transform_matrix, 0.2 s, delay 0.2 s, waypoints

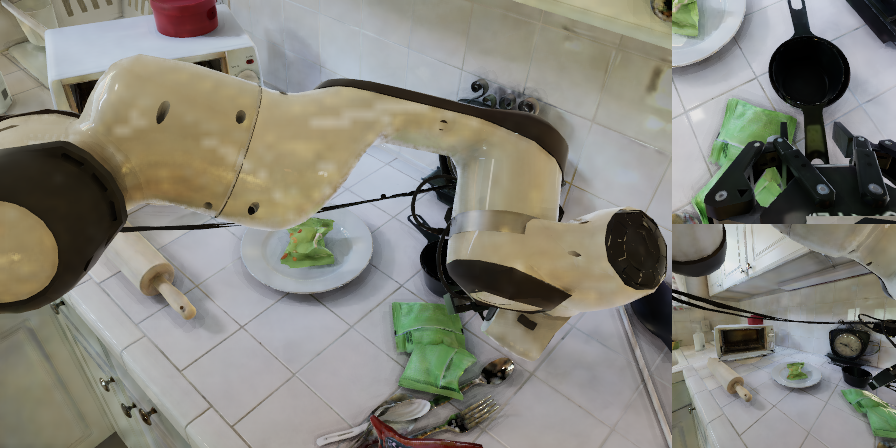R 661 -396 44, 33 46 -82, 81 -59 -1, 54. Camera 124 -555 659, 59 45 -67, 60 -80 0
matrix: 0.489 0.807 0.331 0.661 0.661 -0.591 0.462 -0.396 0.568 -0.007 -0.823 0.044; gripper: 0.054

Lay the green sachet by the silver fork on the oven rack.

matrix: 0.485 0.807 0.337 0.662 0.660 -0.590 0.466 -0.397 0.575 -0.004 -0.818 0.052
